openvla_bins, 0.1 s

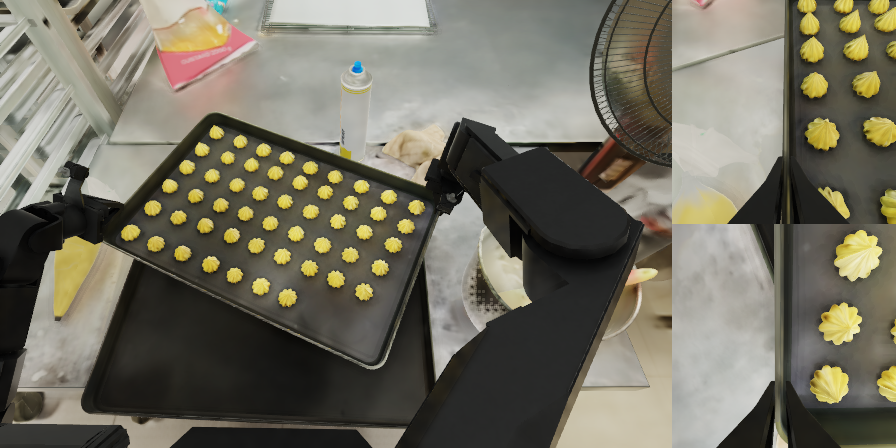R 213 -30 766, -13 69 71, -91 -36 18, 8. L -437 -33 744, 31 -28 91, 91 35 -20, 6. Camera 713, 1 -54 -84

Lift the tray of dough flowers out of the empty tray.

128 130 131 128 128 128 0 128 129 132 128 129 128 0
